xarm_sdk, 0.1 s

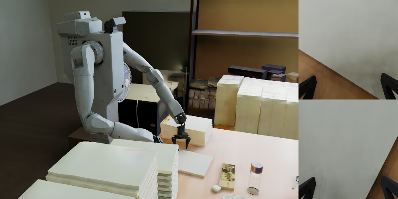R 551 -81 41, 43 35 -83, 38 -91 -18, 90. L 564 151 36, 13 -52 -84, -88 -45 14, 90. Camera 935 -1673 1098, -31 89 -34, 95 32 0
right.set_servo_cartesian([550.9, -81.2, 40.7, -168.1, -31.7, 16.7])
right.set_gripper_position(847)
left.set_servo_cartesian([563.9, 151.4, 36.5, 170.7, -31.5, -58.2])
left.set_gripper_position(847)

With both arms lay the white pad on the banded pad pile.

right.set_servo_cartesian([551.2, -86.0, 31.6, -168.3, -31.9, 16.4])
right.set_gripper_position(842)
left.set_servo_cartesian([563.4, 148.3, 27.9, 170.6, -31.9, -58.5])
left.set_gripper_position(843)
